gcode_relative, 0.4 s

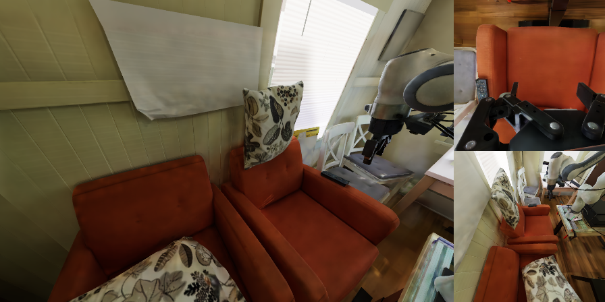R 360 -57 256, -15 -15 -98, 0 99 -16, 87. Camera 256 663 548, 73 -45 -52, -50 -86 3

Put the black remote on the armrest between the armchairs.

G91 G1 X18.2 Y-39.7 Z-32.4 A1.1 B-1.1 C-0.1 S87.4
